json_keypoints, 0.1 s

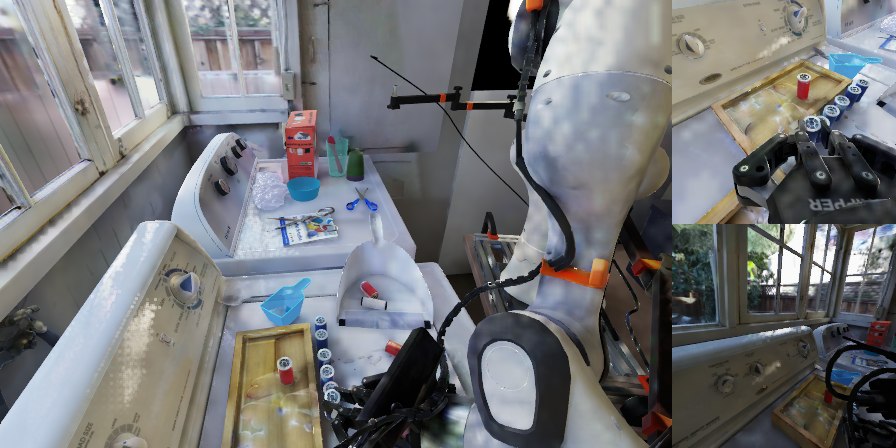R 424 411 71, 76 -39 -52, -46 -89 1, 23. Camera 385 679 558, 12 -83 -54, -99 -15 0
{"arm": {"points": [333.1, 458.3, 132.3, 434.2, 430.1, 70.4, 414.6, 391.9, 70.7]}}

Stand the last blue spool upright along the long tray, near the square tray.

{"arm": {"points": [331.4, 461.9, 115.3, 426.2, 426.4, 49.9, 417.3, 408.4, 50.0]}}
